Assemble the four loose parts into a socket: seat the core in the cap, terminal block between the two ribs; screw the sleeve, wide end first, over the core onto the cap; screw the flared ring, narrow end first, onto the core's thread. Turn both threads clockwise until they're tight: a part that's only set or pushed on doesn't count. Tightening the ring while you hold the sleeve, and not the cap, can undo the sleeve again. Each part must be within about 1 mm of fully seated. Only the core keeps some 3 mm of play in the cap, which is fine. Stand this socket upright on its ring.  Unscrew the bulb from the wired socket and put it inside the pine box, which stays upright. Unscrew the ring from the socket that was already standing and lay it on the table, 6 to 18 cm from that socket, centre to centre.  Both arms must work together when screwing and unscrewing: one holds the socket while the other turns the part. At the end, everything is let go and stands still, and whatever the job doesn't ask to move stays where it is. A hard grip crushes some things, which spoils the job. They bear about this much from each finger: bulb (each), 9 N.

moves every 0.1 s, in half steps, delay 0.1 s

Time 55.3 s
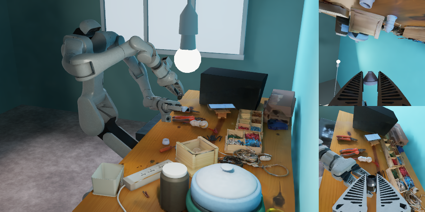C520 R528637681554569547581470451025e414593600 L534656673548481415584539538041e472630812

R480502467541514483500 L496528502476512579490
R480502467541514485500 L494528500476512579490
R482502466540514486500 L494526500476510579490
R484498466539514484500 L494526500474510580490
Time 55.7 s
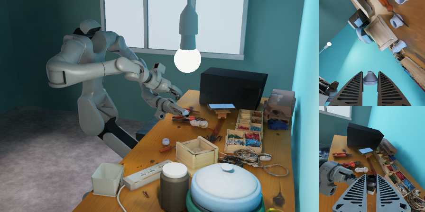C520 R525634676567546559573476436025e389598597 L535663674551495414546586522041e472625817

R484500466540516486500 L494528500474508578490e493482520
R484498466541514485500 L496530502474506578490e493488516
R483496468541514483500 L489540500472504580490
R482500471540514486500 L494538502472500579490
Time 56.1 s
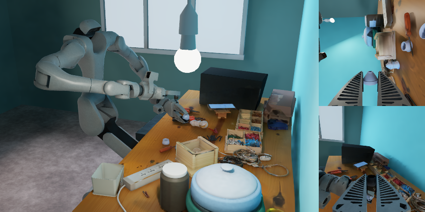C520 R523629670577518562564486424025e375600599 L536669674548506412489599501041e471622820

R476522479536512492500 L499544503472496579490
R486510482527508491500 L498546501472492579490
R494500490517504495500 L498548501472490579490
R495500493512504497500 L498548501474488578490
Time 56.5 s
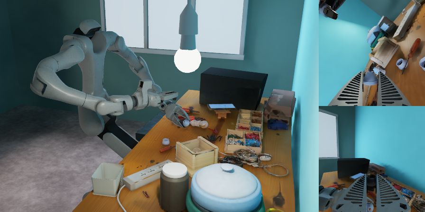C520 R520631666581502559559498419025e371605601 L536679675546516413436574479041e470624820

R498500496506502498500 L501548502474488580490
R499504498 L500548500472488580490
L500546500474488569490e478530489
L500544500479490559490e478530489
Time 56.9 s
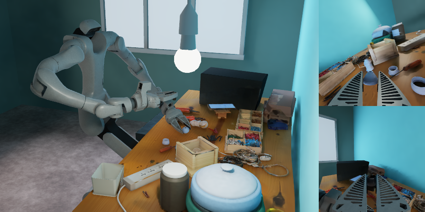C520 R520631666581499558558500419025e370606602 L537688676543524413411529464041e468627818

L496548500486494540490
L498546501493496520490
Re495510504 L500532500496496510490
Re495512504 L499522498496498506490
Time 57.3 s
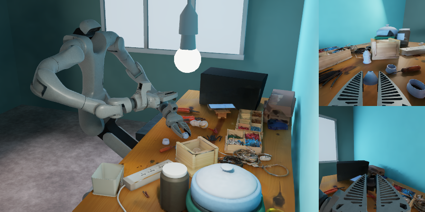C520 R520630666581499558558499419025e370606602 L537697676541526413409503458041e465631816

R494518502 L497514499
L499510498
R506490498
R504494498
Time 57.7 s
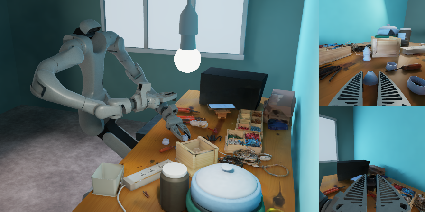C520 R520631666581499558558500419025e370607602 L537700676541526413410500457041e465633814

hold
hold
hold
hold
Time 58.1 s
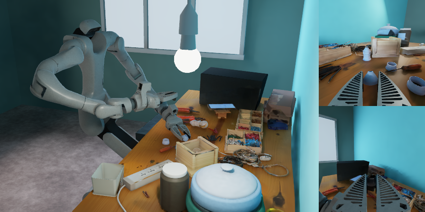C520 R520631666581499558558500419025e370607602 L537700676541526413409500458041e465633814

L500498500501500502514
L500498500501500502513
L503500501500500500510
hold
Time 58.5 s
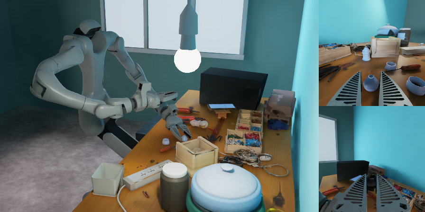C520 R520631666581499558558500419025e370607602 L536700676541526413409500458051e465633814

hold
L499496498
hold
hold
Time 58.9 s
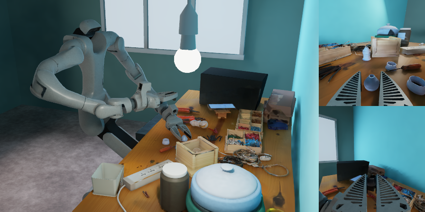C520 R520631666581499558558500419025e370607602 L536700676541526413409500458052e465633814

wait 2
L499502503
L498502505
L498504505
L498506505
L497508503
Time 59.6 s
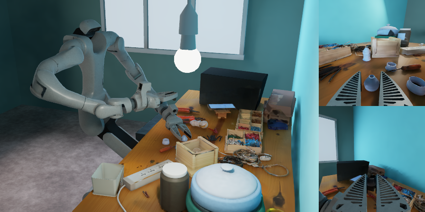C520 R520631666581499558558500419025e370607602 L536699676541526412409500458052e465633814

L497508503
L496508502
L496508502
L496510500
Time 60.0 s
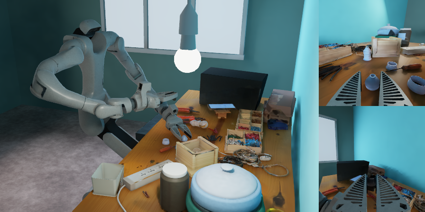C520 R520631666581499558558500419025e370607602 L537700677541526413410500457052e465633814

L496510500
L496508500
L496506500
L496504500500500500475
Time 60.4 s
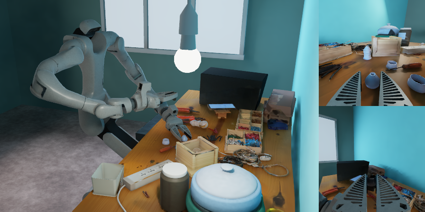C520 R520631666581499558558500419025e370607602 L537701677541526413410500457052e464634814

L496504500500500500475
L496504500500500500488
L498504501503500501488
L498504501503500501488
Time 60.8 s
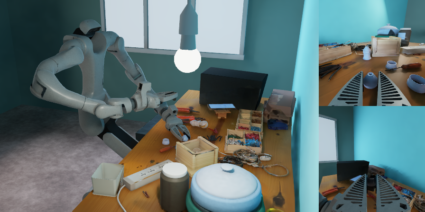C520 R520631666581499558558500419025e370607602 L536701676541526413409500457040e464634814

L499504503
hold
hold
hold
L500502500500500500514
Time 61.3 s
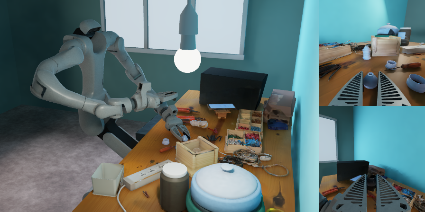C520 R520631666581499558558500419025e370607602 L536701677541526413409500458040e464634814

L500502500500500500512
L500502500500500500509
hold
hold
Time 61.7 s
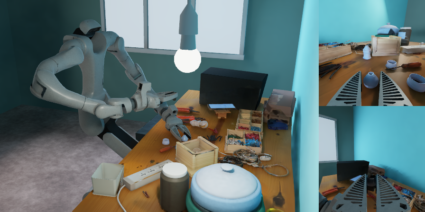C520 R520631666581499558558500419025e370607602 L536701677541526413410500457050e464634814

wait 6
L498500501
L498500501500500500477
L498500501500500500477
L501500502500500500486
L501500502500500500486
